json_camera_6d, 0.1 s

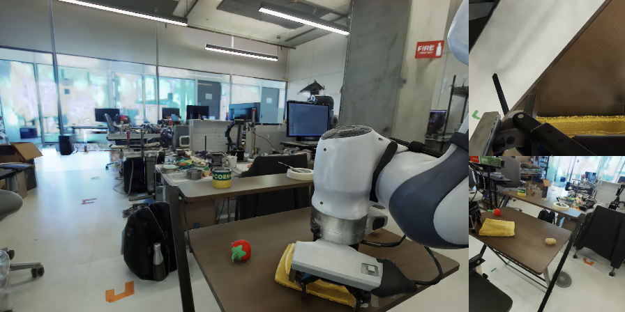R 184 292 444, 4 96 27, -91 -8 40, 89. Camera 366, 3 -98 -17
{"arm": {"position": [0.184, 0.292, 0.444], "rotation": [-0.409, 0.261, -0.874, -0.912, -0.079, 0.403], "gripper": 0.089}}

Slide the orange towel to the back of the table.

{"arm": {"position": [0.178, 0.289, 0.478], "rotation": [-0.433, 0.245, -0.868, -0.901, -0.105, 0.420], "gripper": 0.089}}
